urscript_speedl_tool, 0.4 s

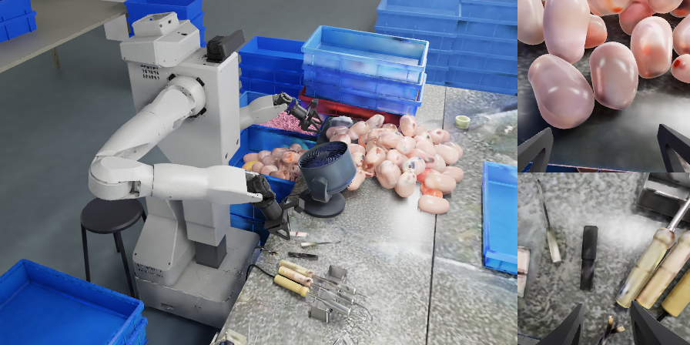R 94 1038 1159, 49 87 -5, -10 0 -99, 38. L 288 1073 1954, 83 52 -23, -26 0 -97, 85. Camera 1166, 0 56 83, 100 0 0

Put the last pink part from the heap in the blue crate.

speedl(in_tool([0.000, 0.000, 0.000, 0.00, 0.00, 0.00]), a=5) # right
rq_move(144) # right
speedl(in_tool([0.020, 0.024, 0.035, 0.05, 0.01, -0.03]), a=5) # left
rq_move(0) # left
